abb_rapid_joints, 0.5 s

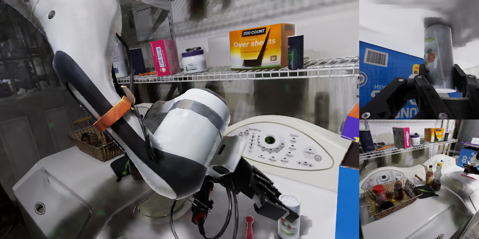R joints -13 22 -12 -121 -118 164 138, 601 -279 73, 51 -55 -66, 73 68 0, 41. Camera 200 -481 416, 58 76 -29, 76 -63 -13
MoveAbsJ [-13.1,21.6,-12.4,-120.9,-117.8,164.0,138.0], vmax, fine, tool0;
g_MoveTo 40.7;

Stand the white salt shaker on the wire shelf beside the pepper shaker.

MoveAbsJ [-10.1,14.1,-11.8,-123.1,-103.7,166.3,120.5], vmax, fine, tool0;
g_MoveTo 1.0;
